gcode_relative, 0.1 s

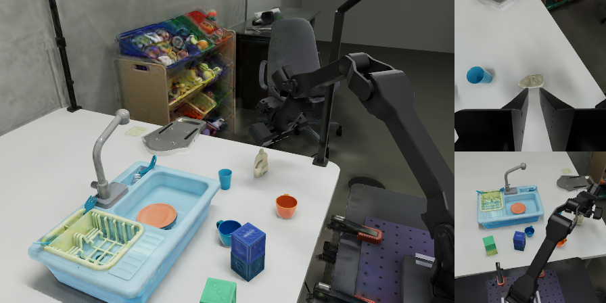R 438 -404 130, 45 -23 -86, -46 -89 -1, 15. Camera 174 500 637, 35 -79 -50, -92 -40 0

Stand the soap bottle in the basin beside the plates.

G91 G1 X0.3 Y0.4 Z0.3 A0.0 B0.0 C0.0 S15.3
